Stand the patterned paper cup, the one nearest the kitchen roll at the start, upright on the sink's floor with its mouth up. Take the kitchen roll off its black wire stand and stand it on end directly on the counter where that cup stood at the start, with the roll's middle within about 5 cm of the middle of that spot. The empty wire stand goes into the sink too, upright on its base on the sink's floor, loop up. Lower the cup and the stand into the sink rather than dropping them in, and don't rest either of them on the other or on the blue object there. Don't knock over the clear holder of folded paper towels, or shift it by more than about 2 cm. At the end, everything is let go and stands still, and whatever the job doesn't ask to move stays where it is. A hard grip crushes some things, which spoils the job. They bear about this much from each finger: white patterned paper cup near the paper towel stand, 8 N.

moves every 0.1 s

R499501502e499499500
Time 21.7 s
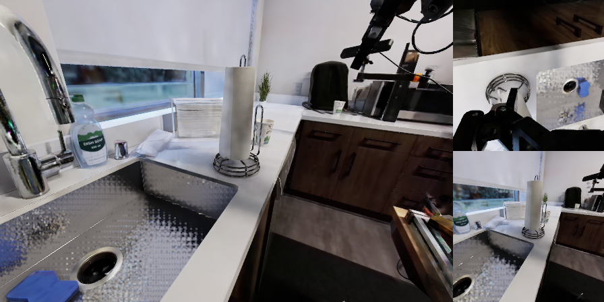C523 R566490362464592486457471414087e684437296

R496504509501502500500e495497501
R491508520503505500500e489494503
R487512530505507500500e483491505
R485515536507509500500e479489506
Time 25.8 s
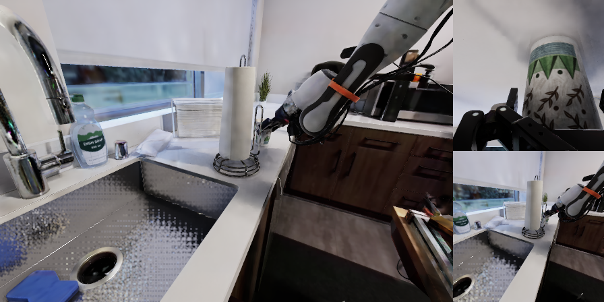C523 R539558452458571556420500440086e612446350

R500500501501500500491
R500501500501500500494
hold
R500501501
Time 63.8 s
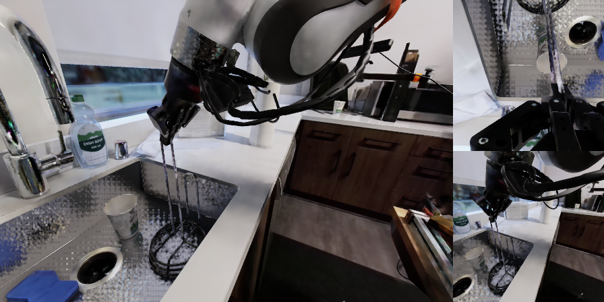C523 R463533344457588522457501410006e603443333

hold
hold
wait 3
R500501500
hold
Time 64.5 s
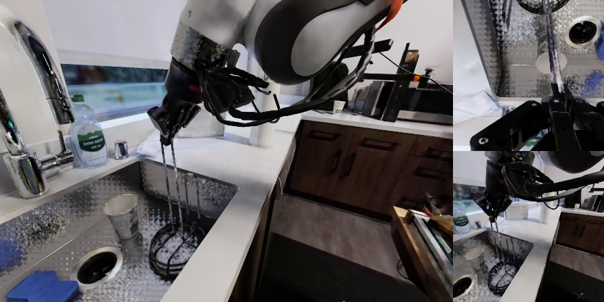C523 R463533344457588522457501410006e603443332

R500501500500500499540
R500501500500500499540
R501502500500500499540
R501503499500500500538
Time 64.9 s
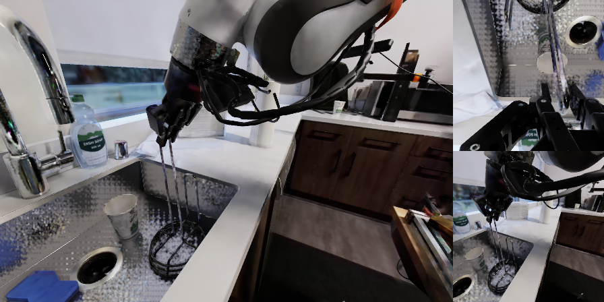C523 R463533344458588522456502410031e603443332

R501502499500500500528
R500501500500500500519
R503495499500500500509
R506489497
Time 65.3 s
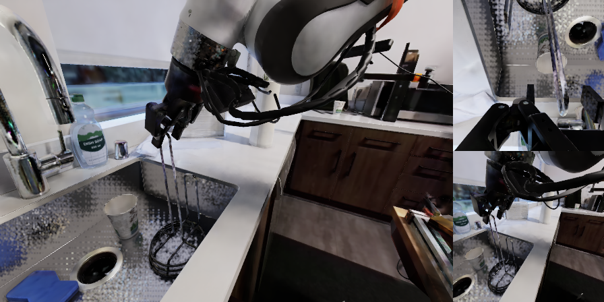C523 R464532343457588522457501410055e604442332

R511477494
R515471492
R517464491
R517462491
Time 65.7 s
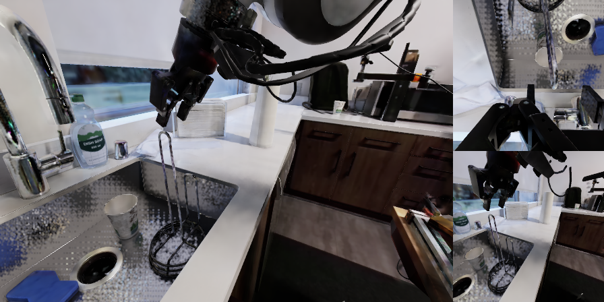C523 R468521341457587522456502410054e610437327

R517460491
R517460491
R510478495
R504496499
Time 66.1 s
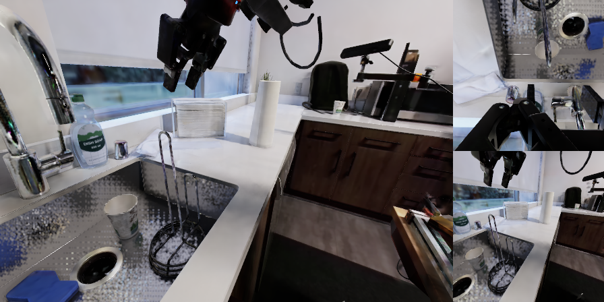C523 R474505338457588523456502410054e619432318

R499507501
R498502501
hold
hold
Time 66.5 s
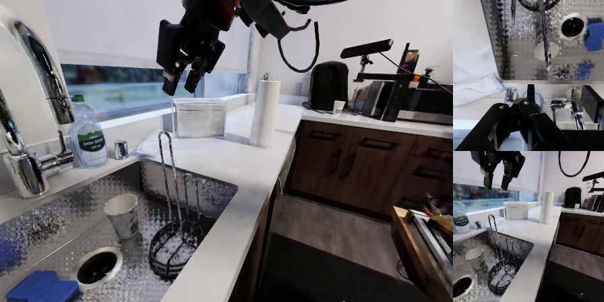C523 R474506338457588522457501410054e619432319

hold
hold
hold
hold
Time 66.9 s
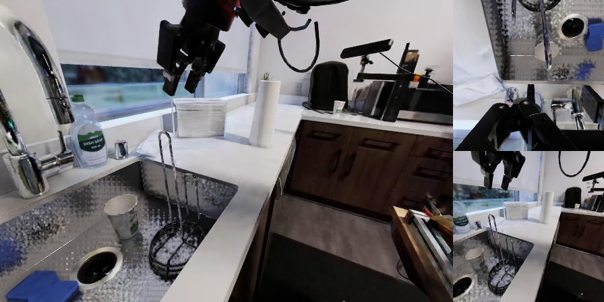C523 R474506338457588522457502410054e619432319

hold
hold
hold
hold
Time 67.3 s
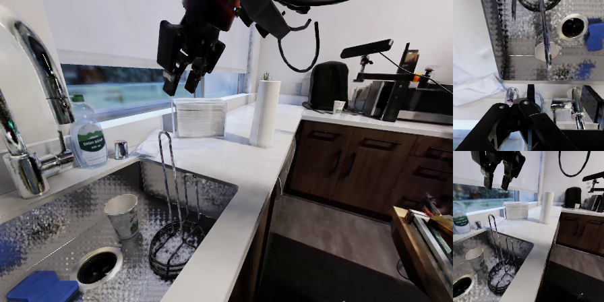C523 R474506338457588522457502410054e619432319

hold
hold
hold
hold
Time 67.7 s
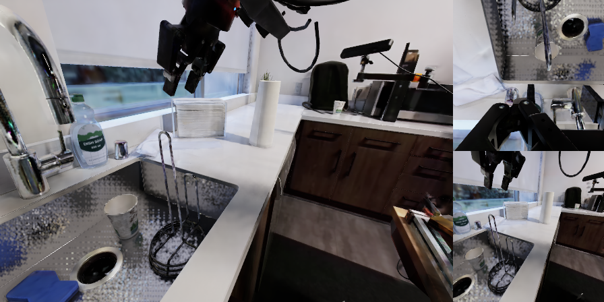C523 R474506338457588522457502410054e619432319

done
